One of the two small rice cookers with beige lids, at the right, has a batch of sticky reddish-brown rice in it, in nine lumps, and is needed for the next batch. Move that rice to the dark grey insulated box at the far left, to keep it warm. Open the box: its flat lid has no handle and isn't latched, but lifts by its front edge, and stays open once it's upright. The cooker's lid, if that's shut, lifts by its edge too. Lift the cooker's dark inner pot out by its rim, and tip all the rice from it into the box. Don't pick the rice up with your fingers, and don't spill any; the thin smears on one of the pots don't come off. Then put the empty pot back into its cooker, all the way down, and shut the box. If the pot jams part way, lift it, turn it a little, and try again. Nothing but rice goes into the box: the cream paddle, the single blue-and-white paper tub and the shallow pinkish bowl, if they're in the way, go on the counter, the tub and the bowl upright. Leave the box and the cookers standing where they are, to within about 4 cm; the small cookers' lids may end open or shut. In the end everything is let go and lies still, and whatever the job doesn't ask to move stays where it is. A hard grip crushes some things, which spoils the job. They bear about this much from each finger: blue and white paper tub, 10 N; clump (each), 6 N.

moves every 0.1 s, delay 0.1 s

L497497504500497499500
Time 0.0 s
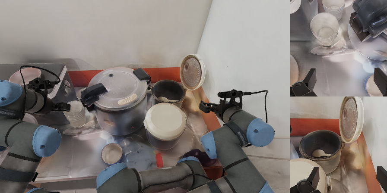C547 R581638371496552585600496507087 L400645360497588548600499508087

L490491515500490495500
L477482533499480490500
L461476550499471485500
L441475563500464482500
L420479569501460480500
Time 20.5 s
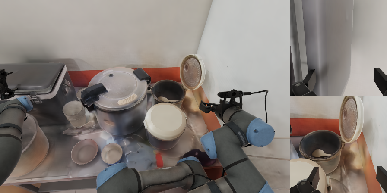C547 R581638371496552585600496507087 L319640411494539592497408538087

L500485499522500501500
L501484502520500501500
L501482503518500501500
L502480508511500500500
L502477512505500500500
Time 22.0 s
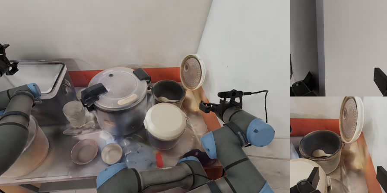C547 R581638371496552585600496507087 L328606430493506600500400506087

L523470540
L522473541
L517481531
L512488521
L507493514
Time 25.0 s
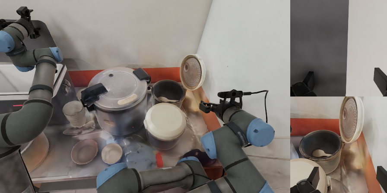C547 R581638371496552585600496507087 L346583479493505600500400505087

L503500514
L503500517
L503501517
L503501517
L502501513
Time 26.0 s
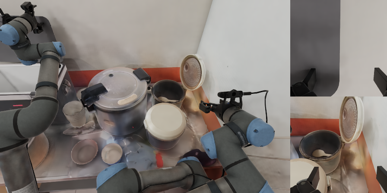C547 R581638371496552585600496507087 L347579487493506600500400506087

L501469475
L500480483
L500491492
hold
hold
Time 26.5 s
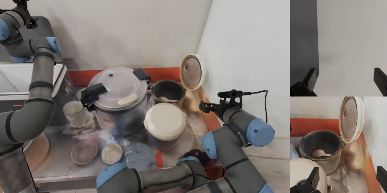C547 R581638371496552585600496507087 L348570480493505600500400505087

hold
R499500499499500501500
R498501497497502504500
R496502494493503508500
R494504490488506512500
R493504486484507514500
R492504481482510516500
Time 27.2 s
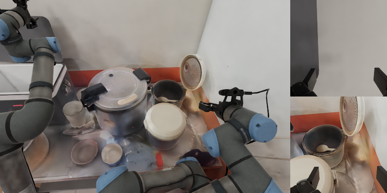C547 R580639368494560580600507502087 L348570480493505600500400505087

R492503477480511516500
R492501473477513516500
R494499471475515514500
R496497468475517512500
R499495467475517509500
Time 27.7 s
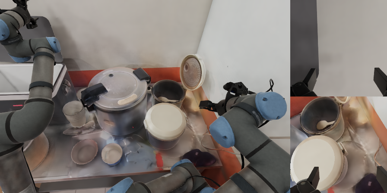C547 R577639356492583555593526475087 L348570480493505600500400505087

R502492466476517506500
R505490468477517503500
R507487470479516500500
R509486474481515498500
R509486478484513496500
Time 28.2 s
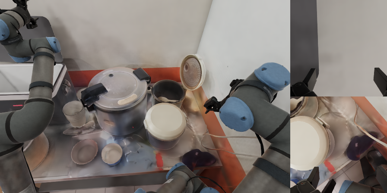C547 R579635341498597523581515443087 L348570480493505600500400505087

R509488483487511496500
R507490488491508496500
R505494493495504498500
R502497497
hold
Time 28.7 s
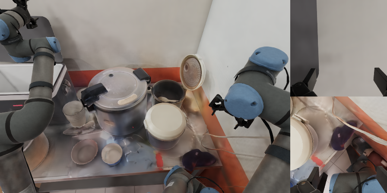C547 R582630335506600507573500432087 L348570480493505600500400505087

hold
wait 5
L504501500
L513502500500502502500
L528504500499504505500
L543507499499506508500
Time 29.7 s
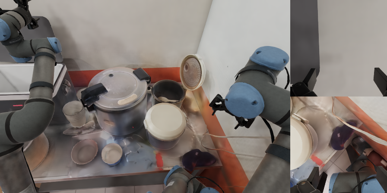C547 R582630335506600507573500432087 L349570480494506600500400506087

L557510496499508511500
L568512492500510513500
L579515487500512515500
L587519480500513517500
L593524472501514518500
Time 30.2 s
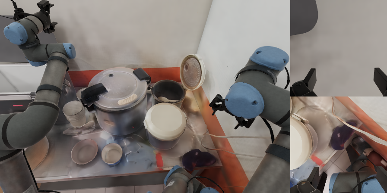C547 R582630335506600507573500432087 L380577477508508599521402506087

L596527464502516520500
L598531455503517521500
L598535446504518522500
L595539436505518522500
L589543429506519522500
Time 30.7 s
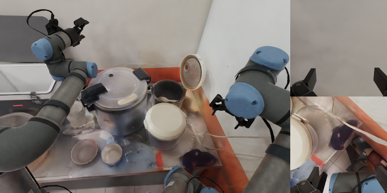C547 R582630335506600507573500432087 L425591459531512594552415494087

L583546422508519522500
L575549416509520521500
L566550412510520520500
L556552411510519519500
L547552412511519518500
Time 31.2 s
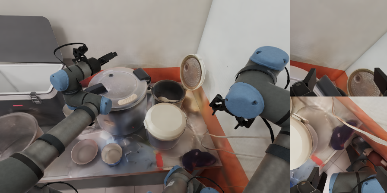C547 R582630335506600507573500432087 L459611427552516584570436469087

L537552414511518517500
L529550417512518516500
L521549422511516514500
L514545430511515512500
L509540439510513510500
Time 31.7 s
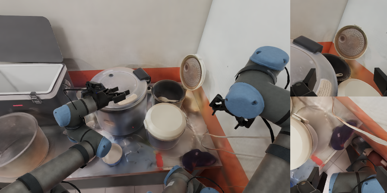C547 R582630335506600507573500432087 L477637385570520568570466437087

L506534449509511509500
L503528459507509507500
L501521470505506505500
L500513482503504503500
L500505492
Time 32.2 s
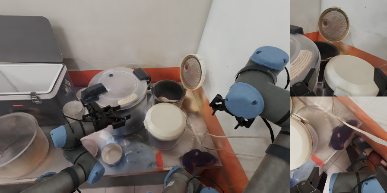C547 R582630335506600507573500432087 L480651364578522559563482424087

hold
hold
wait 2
L504506502
L513520505501502502500
L524540507501503505500
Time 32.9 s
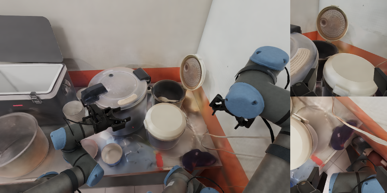C547 R582630335506600507573500432087 L481653364578522559562484423087

L532559506502505507500
L535571502503506508500
L533577497503507509500
L528575491503506509500
L521567488503506508500
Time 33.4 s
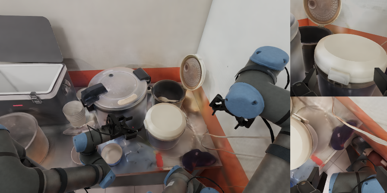C547 R582630335506600507573500432087 L493678365580528553557492418087

L514553488503505506500
L507533491502503504500
L503514495
L501503499
hold
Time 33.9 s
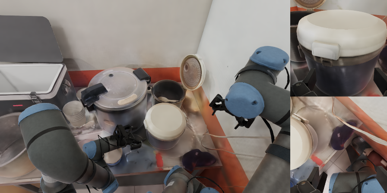C547 R582630335506600507573500432087 L499699361580534549552500415087

hold
hold
L500500500500500500460
L500500500500500500460
L500500500500500500460
L500500500500500500460
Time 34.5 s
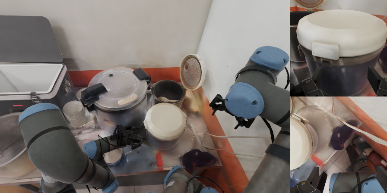C547 R582630335506600507573500432087 L500699361580534549552500415072

L500500500500500500460
L500500500500500500460
L500500500500500500462
L500500500500500500477
L500500500500500500492
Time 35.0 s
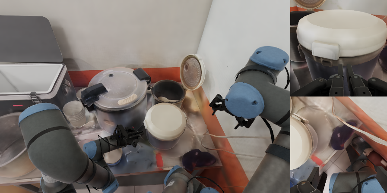C547 R582630335506600507573500432087 L500699361580534549552500415004

hold
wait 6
L505503502
L510505504500499500500
L514507506
L513507506500498500500
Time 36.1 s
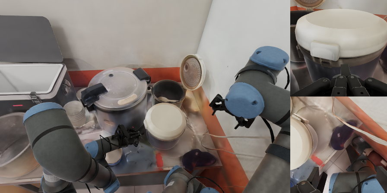C547 R582630335506600507573500432087 L501700362580534550553500415000

L508504504
L507502503
L508500504
L510499505
L508498505
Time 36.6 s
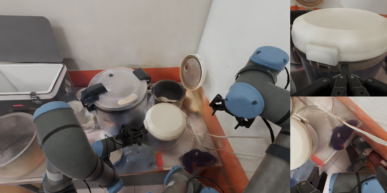C547 R582630335506600507573500432087 L505702364579534551554500416000

L505494503
L503490502
L503485501
L503484502
L504481502500499500500
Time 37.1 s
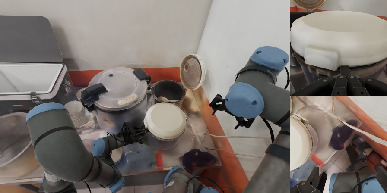C547 R582630335506600507573500432087 L508699366579534551554500416000

L505480502
L504485501
L502493500
hold
hold
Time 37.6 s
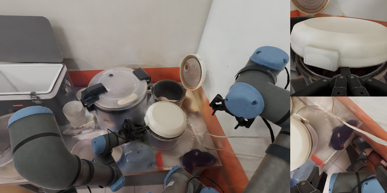C547 R582630335506600507573500432087 L509693366578535552555501416000

L503489501
L507479503500499499500
L511471504
L512471505500499500500
L514470505
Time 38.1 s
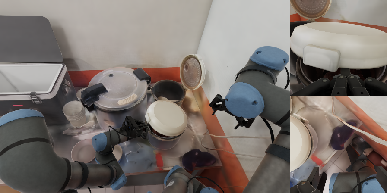C547 R582630335506600507573500432087 L512686368578534552555500417000

L515470505
L517471505499500501500
L517471505
L519470506499501501500
L521471506499501501500
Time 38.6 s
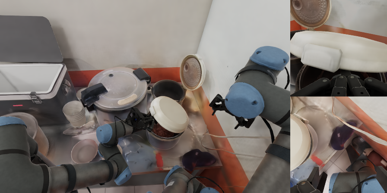C547 R582630335506600507573500432087 L519673370577536552556500417000

L523472507499501502500
L523473507499501502500
L524474508499502502500
L526475507
L527477507499502502500
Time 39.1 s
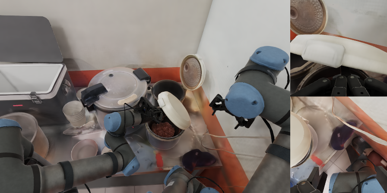C547 R582630335506600507573500432087 L530661374578539549554500416000

L528480507499502502500
L523485506
L518490505499501501500
L514493504
L514492504499501501500
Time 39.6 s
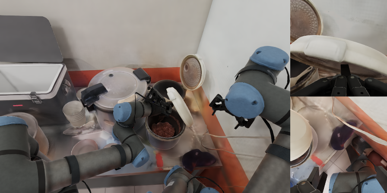C547 R582630335506600507573500432087 L540653377578542547552500414000

L511494502
L512495503500501501500
L513496503500500502500
L515495504
L514495504499501501500
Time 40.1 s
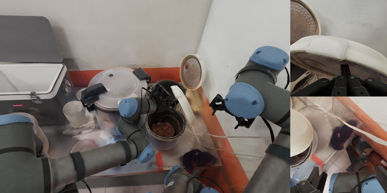C547 R582630335506600507573500432087 L545650379578543546551500414000

L512496504
L512496504
L513497503499500501500
L516496504499501502500
L516497504
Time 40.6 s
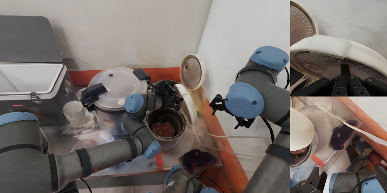C547 R582630335506600507573500432087 L551648381577545545550500413000

L511498503
L510499503
L512498503
L516498504499501501500
L515498504
